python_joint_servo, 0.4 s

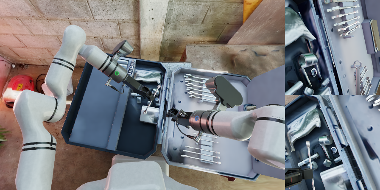R joints 84 20 -138 -123 -52 -58 278, 261 -109 159, 24 33 -91, -48 -77 -41, 21. L joints -81 -90 102 26 68 103 -175, 341 -38 131, -34 -73 -59, -33 -49 81, 6. Camera 152 0 705, 33 -1 -94, 1 -100 1
right.servo_j([1.471, 0.345, -2.405, -2.146, -0.903, -1.016, 4.855])
right.gripper.move(0.021)
left.servo_j([-1.420, -1.575, 1.774, 0.458, 1.179, 1.800, -3.061])
left.gripper.move(0.006)

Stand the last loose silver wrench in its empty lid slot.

right.servo_j([1.319, 0.393, -2.360, -2.087, -0.907, -0.922, 4.569])
right.gripper.move(0.022)
left.servo_j([-1.307, -1.642, 1.747, 0.643, 1.148, 1.643, -3.253])
left.gripper.move(0.000)
